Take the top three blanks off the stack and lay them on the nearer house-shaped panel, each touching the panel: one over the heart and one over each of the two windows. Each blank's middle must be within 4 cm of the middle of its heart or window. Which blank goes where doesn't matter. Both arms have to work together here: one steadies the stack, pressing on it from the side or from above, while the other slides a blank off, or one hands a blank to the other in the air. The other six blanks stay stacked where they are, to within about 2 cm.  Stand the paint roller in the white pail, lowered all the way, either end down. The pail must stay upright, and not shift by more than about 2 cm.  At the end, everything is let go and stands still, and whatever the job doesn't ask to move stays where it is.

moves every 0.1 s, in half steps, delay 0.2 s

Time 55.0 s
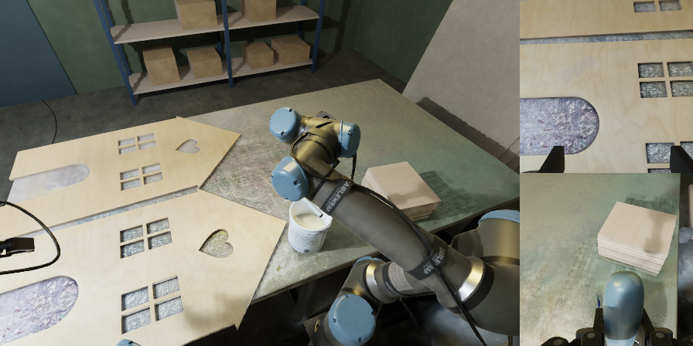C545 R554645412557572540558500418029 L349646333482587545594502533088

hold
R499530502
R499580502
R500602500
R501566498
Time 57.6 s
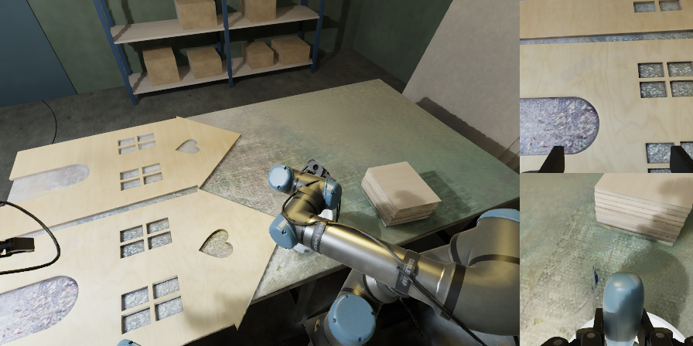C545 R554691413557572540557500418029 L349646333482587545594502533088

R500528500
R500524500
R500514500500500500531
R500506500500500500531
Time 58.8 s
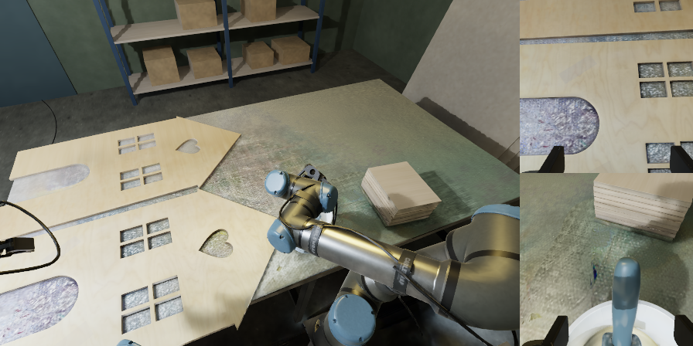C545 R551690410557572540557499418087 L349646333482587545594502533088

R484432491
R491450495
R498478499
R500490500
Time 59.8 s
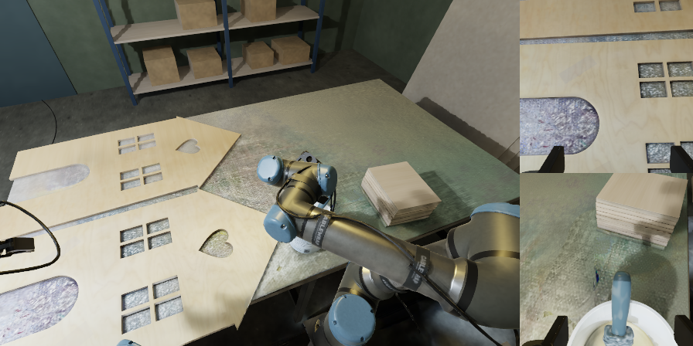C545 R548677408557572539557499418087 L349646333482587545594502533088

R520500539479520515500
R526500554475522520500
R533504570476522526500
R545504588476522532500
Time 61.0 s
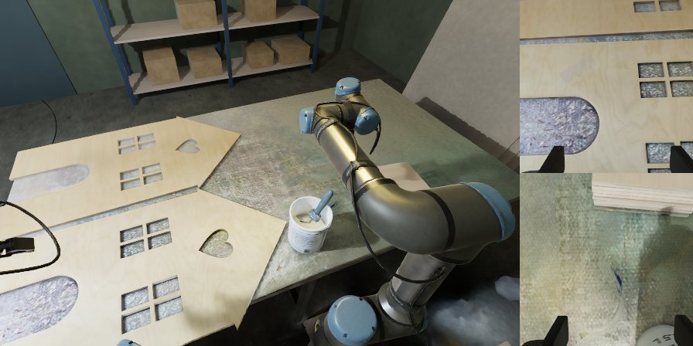C545 R583679454515599503530499405087 L349646333482587545594502533088

R699512574520506523500
R687510553520506516500
R659510535519504512500
R623508520514504508500
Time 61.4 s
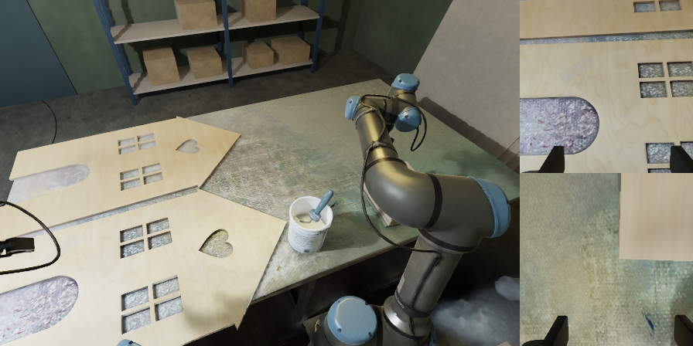C545 R623681471498599517524517404087 L349646333482587545594502533088

R576506510509502505500
R534502504
R508502502
hold
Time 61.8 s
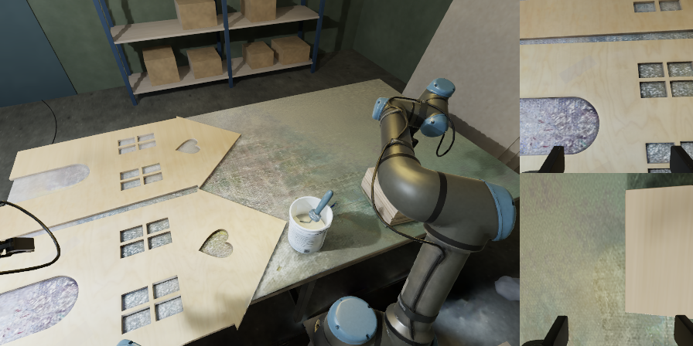C545 R639682474495597523521524405087 L349646333482587545594502533088

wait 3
R504516514498500499500
R512556543492500498500
R520608579484500497500
R521646596478500496500
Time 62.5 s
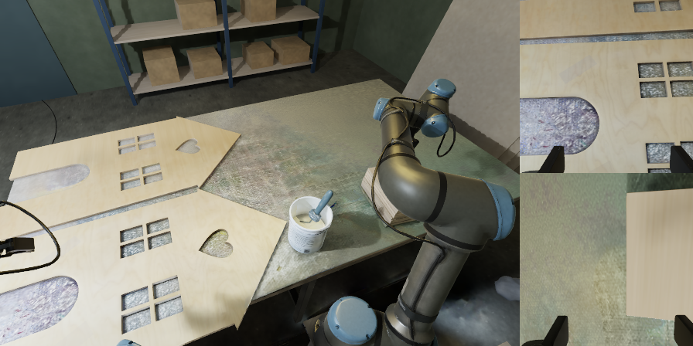C545 R640685476495597523521523405087 L349646333482587545594502533088

R519648589480500496500
R511612560487498496500
R506556529492500498500
R500516506
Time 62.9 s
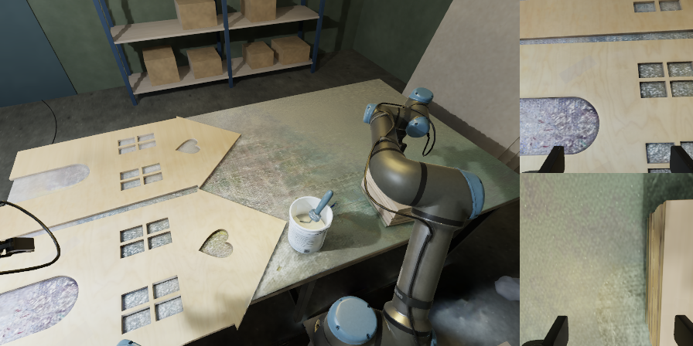C545 R644709492497599511522512403087 L349646333482587545594502533088

hold
hold
hold
hold
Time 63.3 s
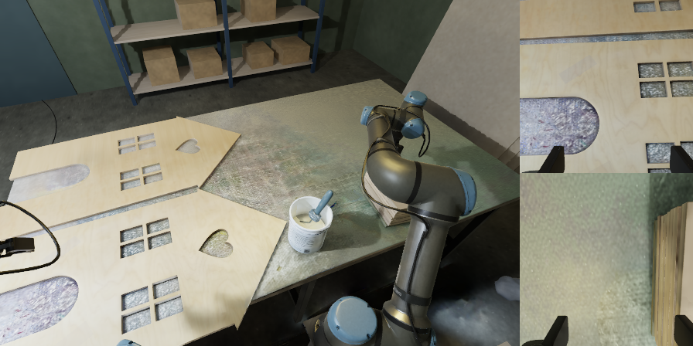C545 R644711493498600510522510403087 L349646333482587545595502533088

L501498504499502502500
L503492518501508504500
L506484537499518510500
L510474559500530515500
L519466583500540521500
L532458603503548524500
L548454625506554529500
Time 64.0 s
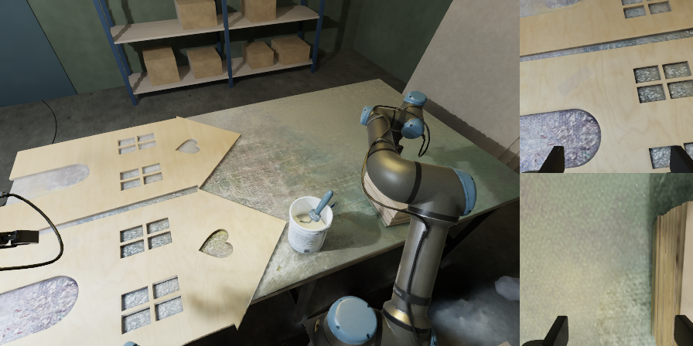C545 R644711492498600510522510403087 L350642342483586548598510517088

L567450641507558531500
L594450655509564534500
L622448664512566537500
L654450669516570536500
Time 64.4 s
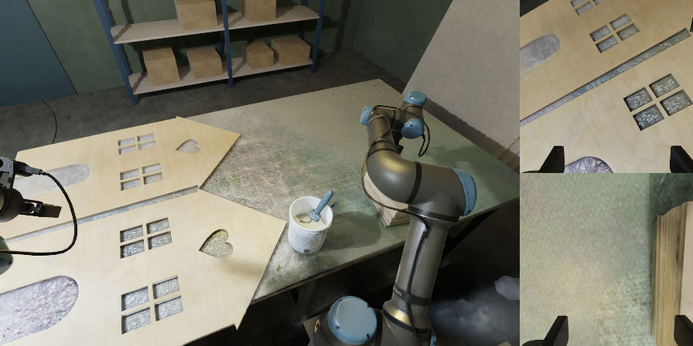C545 R644711492498600510522510403087 L362633367486581557594529483088

L688452667519570535500
L718456657521570533500
L747460638524568532500
L768464615526566531500
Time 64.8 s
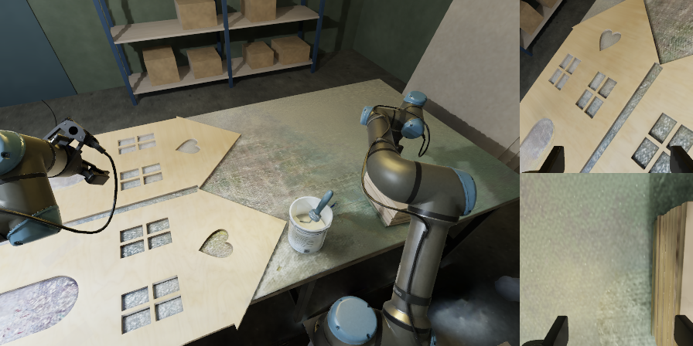C545 R644711492498600510522510403087 L388625393495572569574549454088

L783468588527564527500
L789476559529560523500
L785480531528556519500
L772486506526550516500
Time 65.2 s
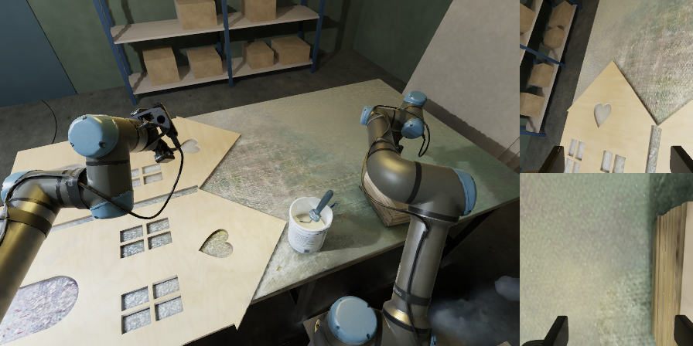C545 R644711492498600510522510403087 L436619413513561578541569440088

L748490486525544514500
L715494472522536511500
L677496465517530507500
L631498468513522504500
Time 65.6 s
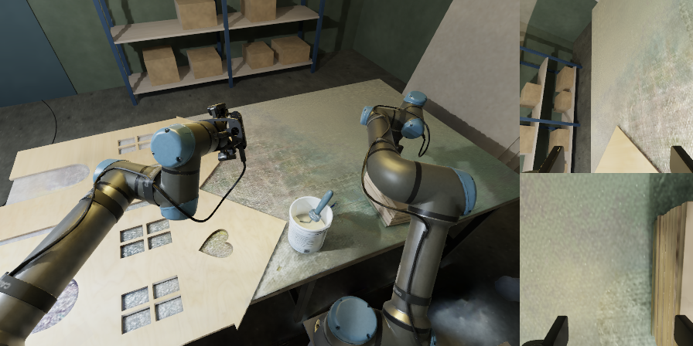C545 R644711492498600510522510403087 L484616414532550581515581444088

L581500480508514502500
L536500492504506501500
L509500498
hold
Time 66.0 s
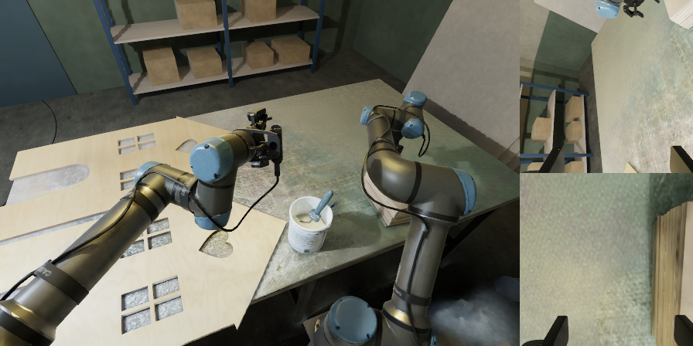C545 R644711492498600510522510403087 L506616409541544579506586449088

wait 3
R499508504
R500518508
R498526512
R498534512500498500500
R498532514
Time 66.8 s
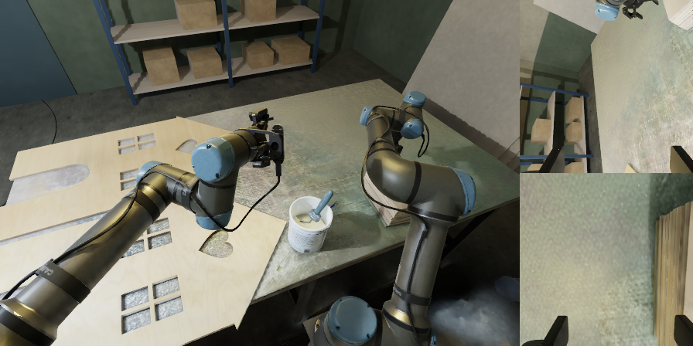C545 R644713493498599510522510403087 L506616409542544579506586449088

R498532514
R497532512
R497528510
R502518494
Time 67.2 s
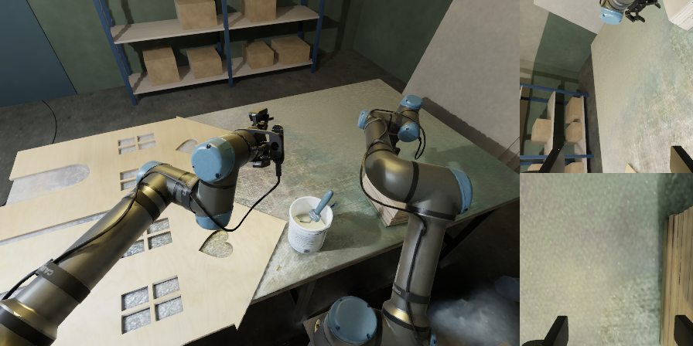C545 R643717495498599510523510403087 L506616409542544579506586449088

R506510481
R507504471
R509498471
R509498469
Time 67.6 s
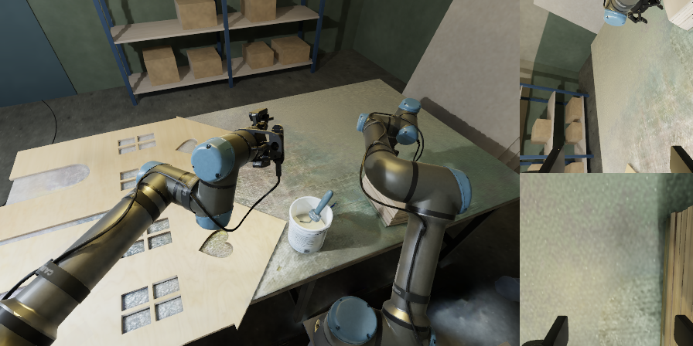C545 R643720494498599510523510403087 L506616409542544579506586449088

R509498469
R509498469
R509500469
R510502467
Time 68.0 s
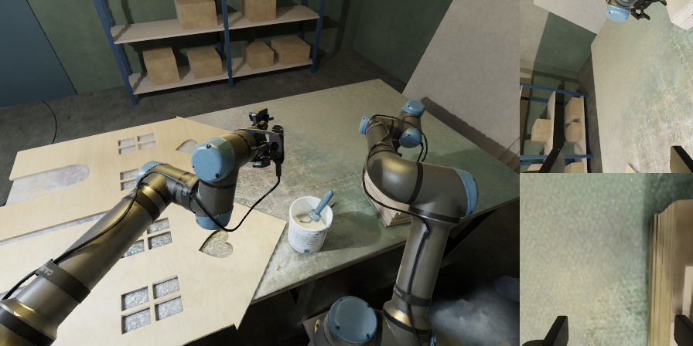C545 R644720489498599510523510403087 L506616409542544579506586449088

R509500469
R509500471
R509500471
R506480481
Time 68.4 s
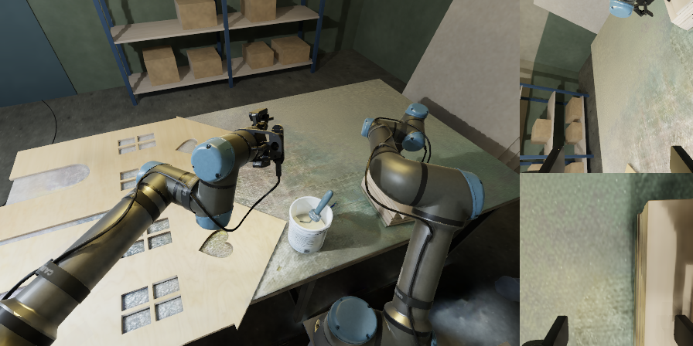C545 R646719483498599510523510403087 L506616409542544579506586449088

R503458490
R511436462517500505500
R520428425533500508500
R527426389547500512500
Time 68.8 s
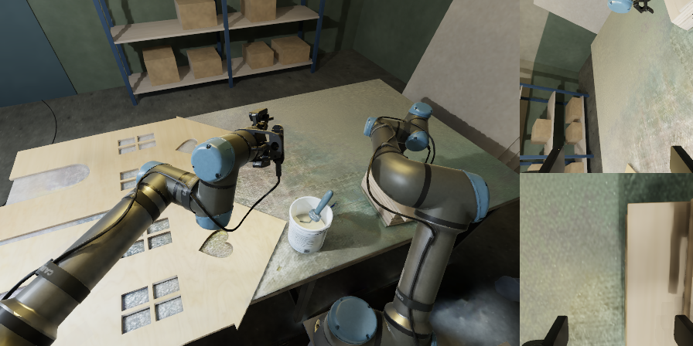C545 R646715481498599511523511403087 L506616409542544579506586449088

R526426393545500511500
R526428393545500511500
R526426393545500511500
R522438406539500509500
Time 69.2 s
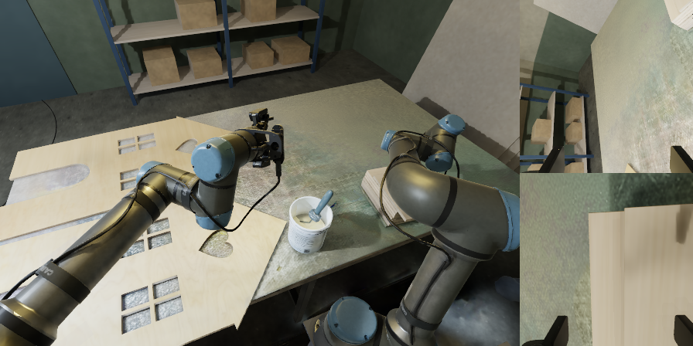C545 R651700461490592539521540411087 L506616409542544579506586449088

R518448424533500508500
R509472461518500503500
R505488483508500500500
hold
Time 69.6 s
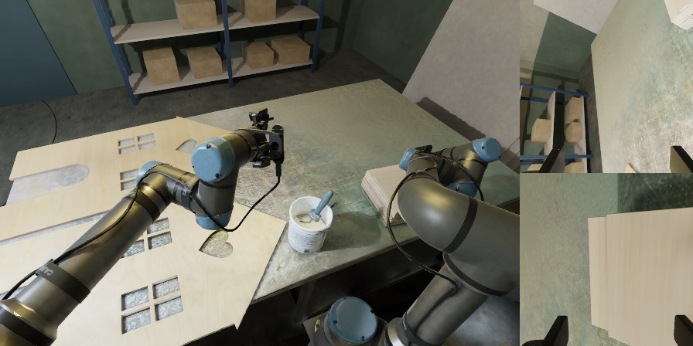C545 R654691447486581556518558421087 L506616409542544579506586449088

hold
R505504497501500502500
R514514488509500505500
R526526474518502510500
R534538456528502512500
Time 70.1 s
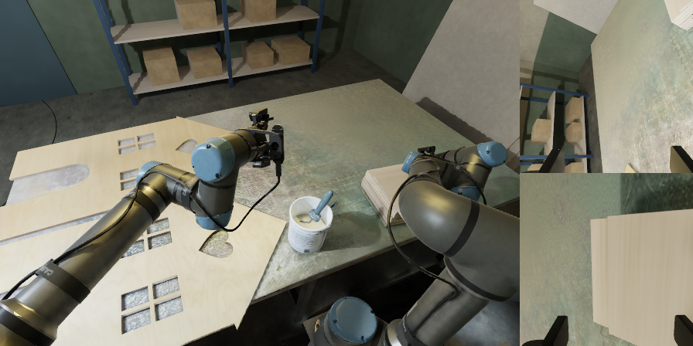C545 R655691446486580559518560422087 L506616409542544579506586449088

R539540439533502514500
R537538417538502511500
R531532403541502510500
R519524393541502508500
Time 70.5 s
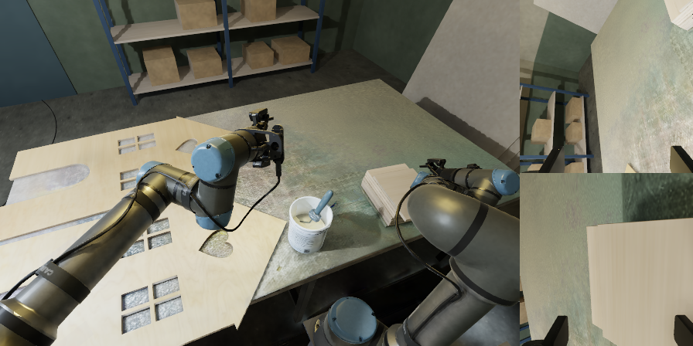C545 R661697436481565574512576436087 L506616409542544579506586449088

R507516393539500508500
R498510401534500504500
R493506419527500502500
R493504446516500501500
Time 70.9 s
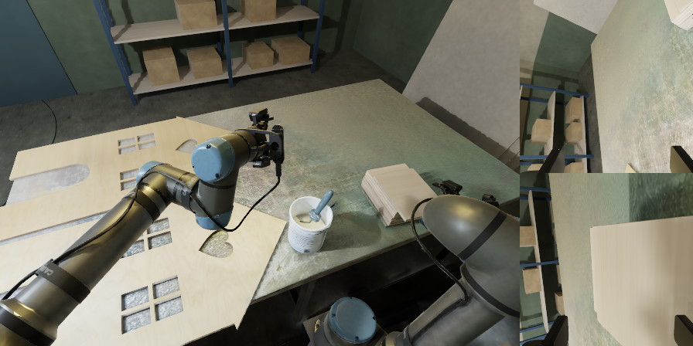C545 R664699420479546586508589455087 L506616409542544579506586449088

R497502476506500500500
R500502494
hold
hold
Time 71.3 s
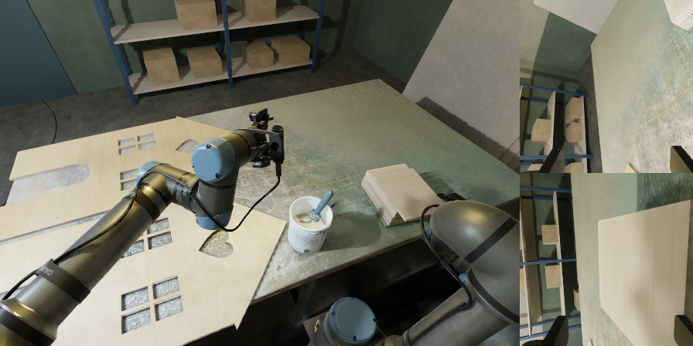C545 R663700411479537590508593463087 L506616409542544579506586449088

hold
R499514502
R501524504
R501534504500498500500
R501536504
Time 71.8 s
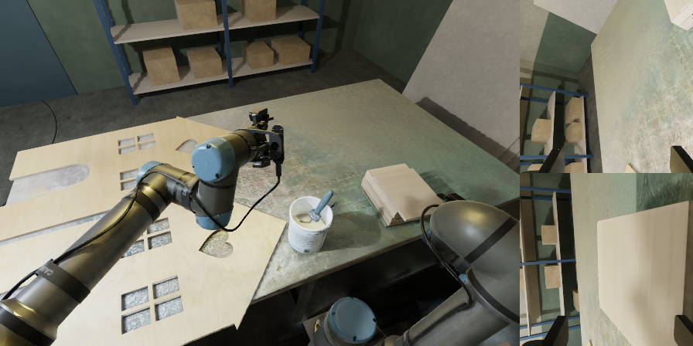C545 R663701411479537590508593464087 L506616409542544579506586449088

R501536504
R502534507
R500530506
R498528512
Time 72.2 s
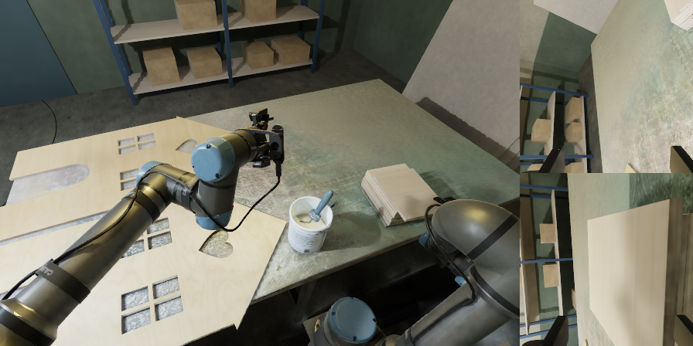C545 R663707411479537590509593464087 L506616409542544579506586449088

R497524518
R495526524
R496518528
R495514530
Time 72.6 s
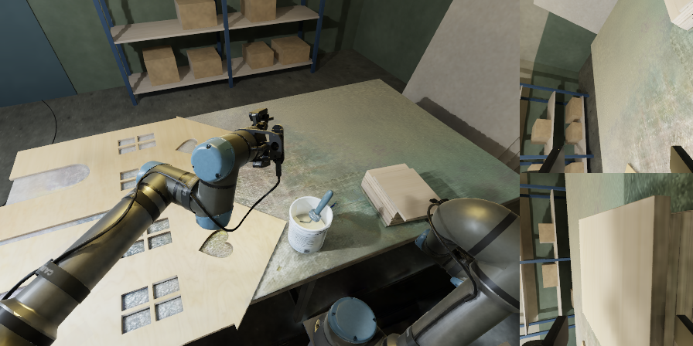C545 R662712414479537590509593464087 L506616409542544579506586449088

R495510532
R493510531
R492510533
R494508527
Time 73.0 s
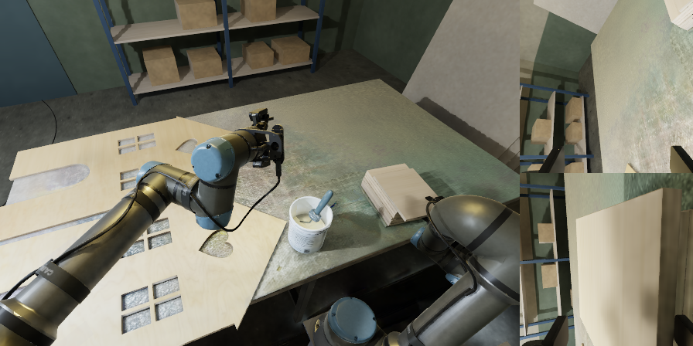C545 R661714419479537590509593464087 L506616409542544579506586449088

R497494516499498502482
R501480504499498502482
R502458501500498500463
R502448499501500498479
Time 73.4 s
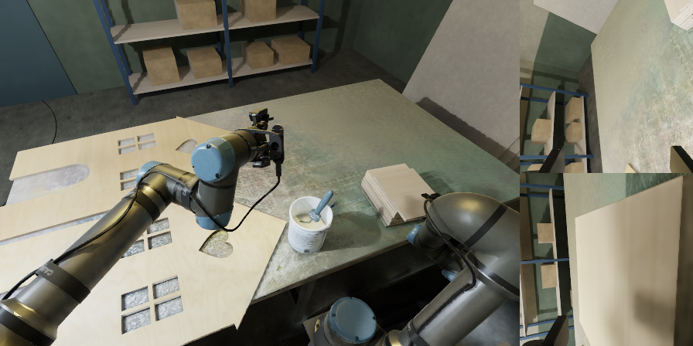C545 R660714423478538590508593463078 L506616409542544579506586449088

R502438499501500498460
R503440497500500500472
R503446497500500500460
R503454497502500501467
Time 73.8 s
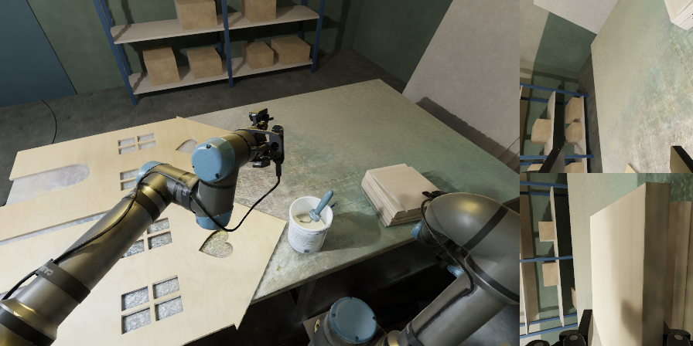C545 R660706423477538590508593463041 L506616409542544579506586449088

R492460498502500501476
R486462498499498502483
R451448496499492504483
R425436494498486506483
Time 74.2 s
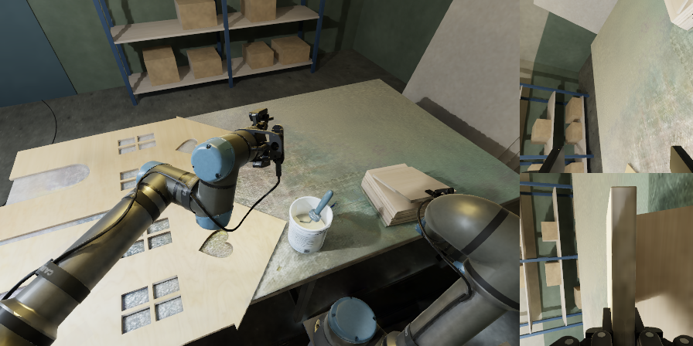C545 R660698422477537590508593463016 L506616409542544579506586449088

R393424493497480510490
R388424492495480511490
R381424492495478511490
R380424489497480512490
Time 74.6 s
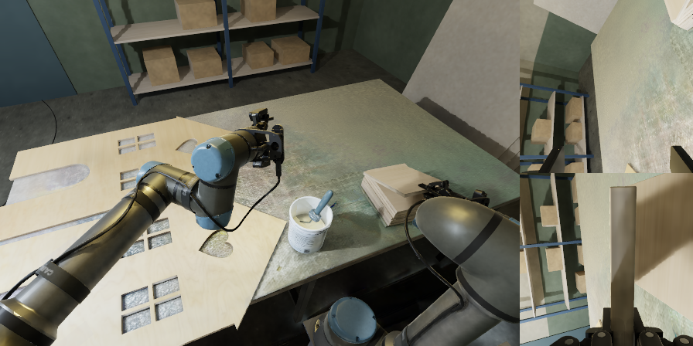C545 R646687421468538587507592462016 L506616409542544579506586449088

R380424489497478512490
R380424489497480512490
R382424490497478512490
R382424490497478512490
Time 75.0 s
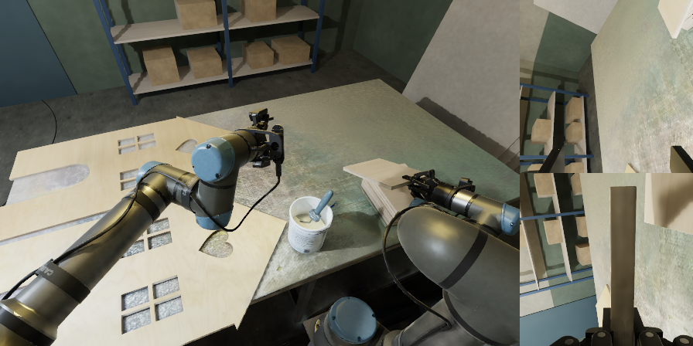C545 R622672419453538579505591460016 L506616409542544579506586449088

R382424490497478512490
R380424489497478512490
R380424489497480512490
R383426488495480511490
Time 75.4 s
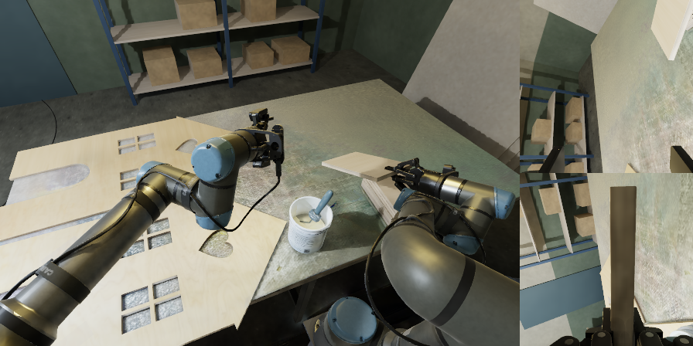C545 R603660417441536572504591458016 L506616408542544579506586449088

R382424490497480512490
R382424490496478513490
R382422490496478513490
R382422490495478511490
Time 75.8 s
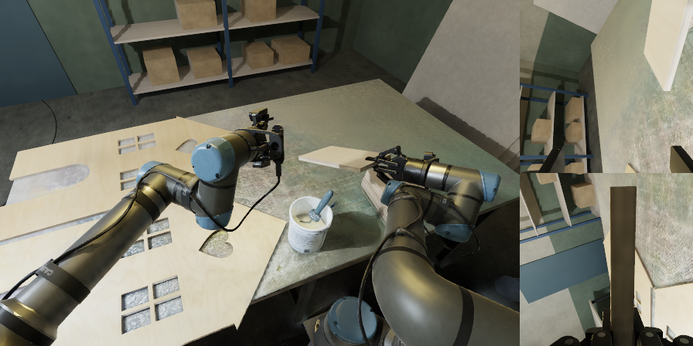C545 R582648415430534563503590456016 L506616409542544579506586449088

R382422490497478512490
R380422489497478512490
R383422488496480513490
R383422488497480512490
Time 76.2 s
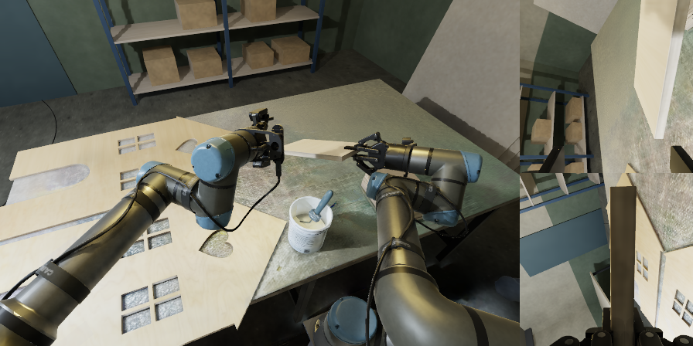C545 R558633413419529550503588453016 L506616409542544579506586449088

R388426490497480512490
R390428490497480510490
R417446492496484507490
R441462495498490506490
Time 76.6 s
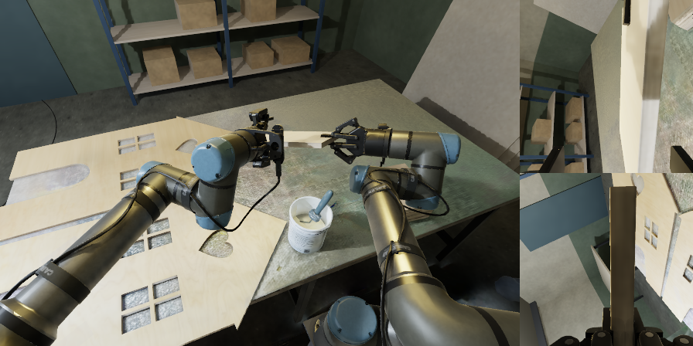C545 R540621412412525540502587452016 L506616408542544579506586449088

R475482499
R490490499
hold
hold
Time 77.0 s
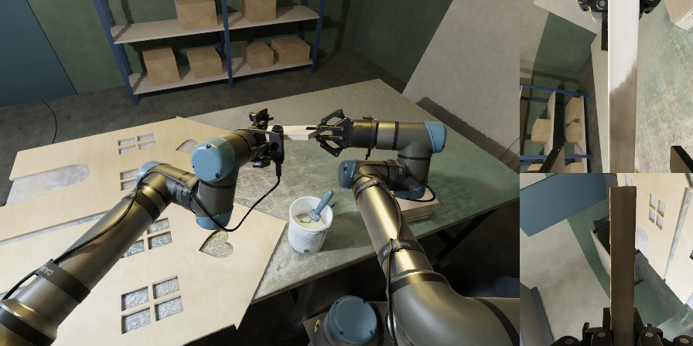C545 R530615411409522535502587451016 L506616408542544579506586449088

hold
hold
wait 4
L499500502500500500460
L499500502500500500460
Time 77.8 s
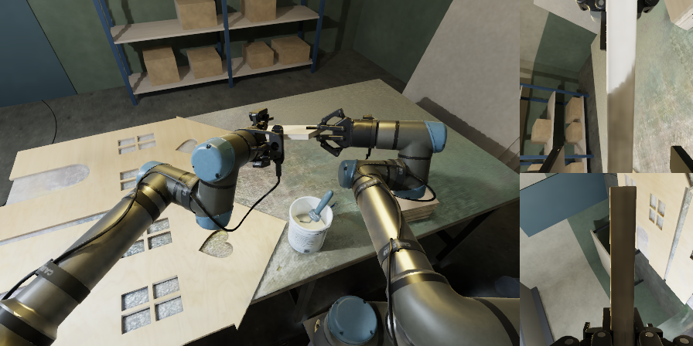C545 R530615411409522535502587451016 L506616408542544579506586449088

L499500502500500500460
L501500502500500500460
L499500502500500500460
L499502502500500500460
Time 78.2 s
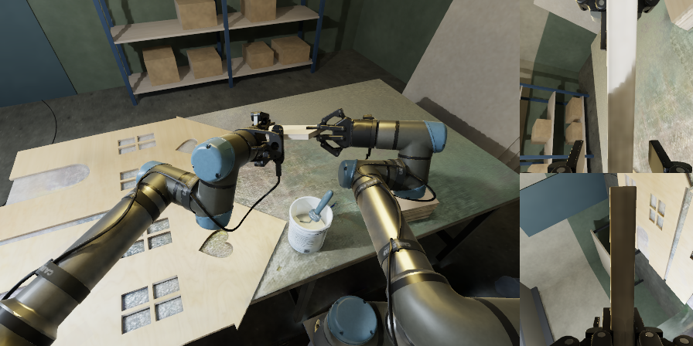C545 R530615411409522535502587451016 L506616409542544579506586449052

L499502502500500500464
L499502502500500500479
L500500500500500500485
L500500500500500500485
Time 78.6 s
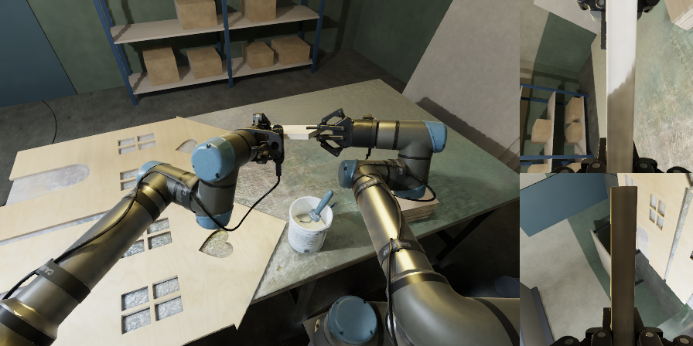C545 R530615411409522535502587451016 L506616409542544579506586449016

R500500500498500499540 L500500500500500500485
R500500500498500499540
R502500499500500500540
R504502499500500500540
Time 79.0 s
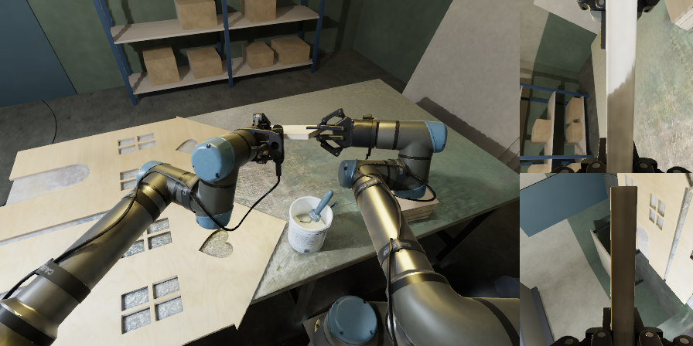C545 R530614410409522535502587450027 L506616409542544579506586449016

R504502499500500500540
R502504501498500499534
R500502500500500500520
R500502500500500500507
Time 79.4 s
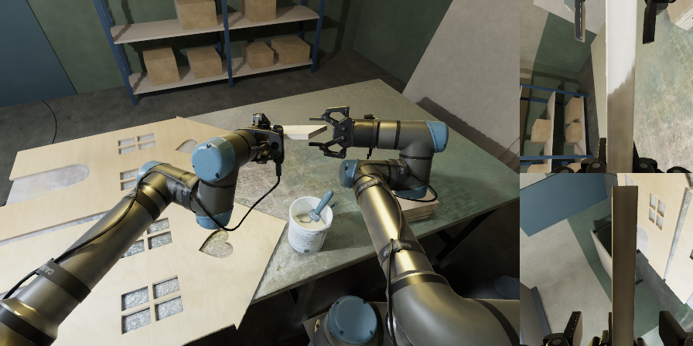C545 R531614410409522535502587451073 L506616409542544579506586449016

hold
hold
hold
hold
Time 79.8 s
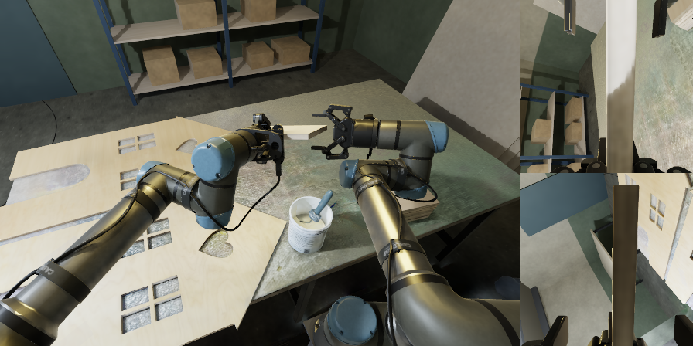C545 R531614410409522535502587451087 L506616409542544579506586449016

hold
R504502514498502499500
R519512549495508494500
R541526602491518487500
R565548653487526480500
R592572690481534471500
R622600714477536466500
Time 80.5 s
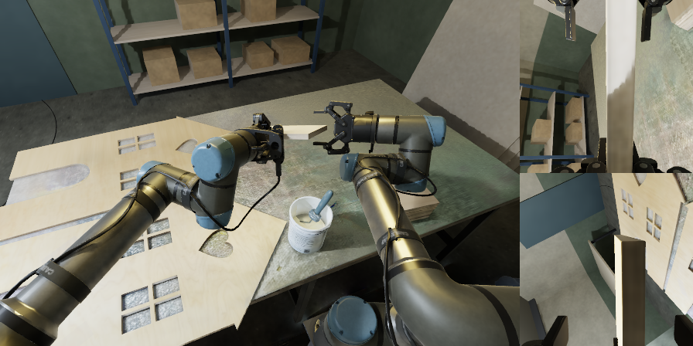C545 R535618421413528540503585447087 L506616409542544579506586449016

R651626720473538458500
R680658716468536453500
R621608632478524468500
R636624618475522465500
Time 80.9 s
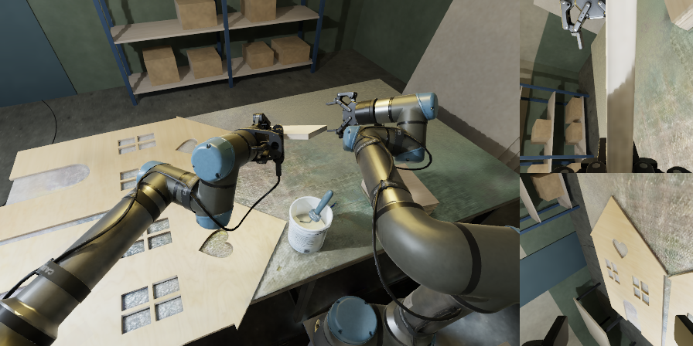C545 R562641464436556552508572432087 L506616409542544579506586449016

R661646611470520460500
R646630600473516465500
R649636574470514466500
R664650559467512463500
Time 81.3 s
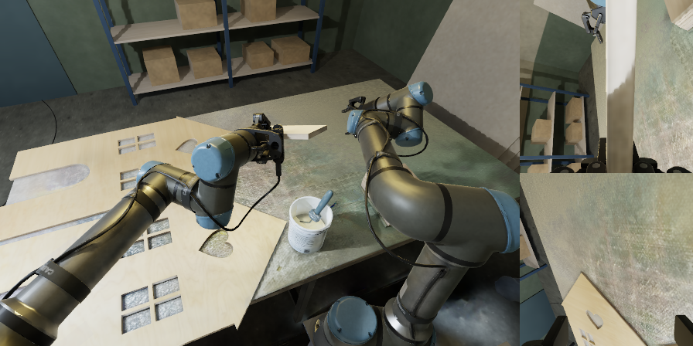C545 R589666485458578547514556419087 L506616409542544579506586449016

R721698564456514451500
R703684533457508456500
R678660511459504463500
R647632498465500471500
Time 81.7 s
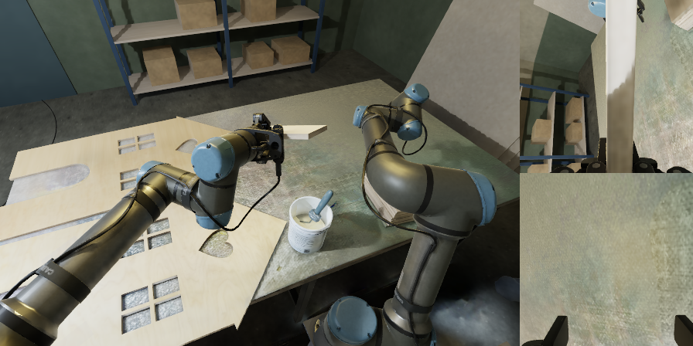C545 R616691493478592532518536409087 L506616409542544579506586449016

R611598491473500477500
R567560491483500487500
R530526496492500493500
R508506500
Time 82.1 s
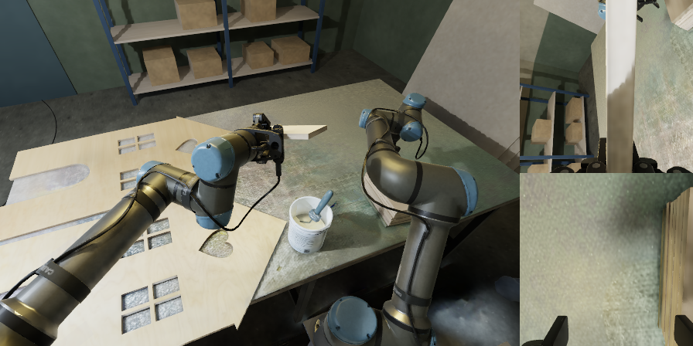C545 R643714493497599511522511403087 L506616409542544579506586449016

hold
hold
hold
L498512506500498500490
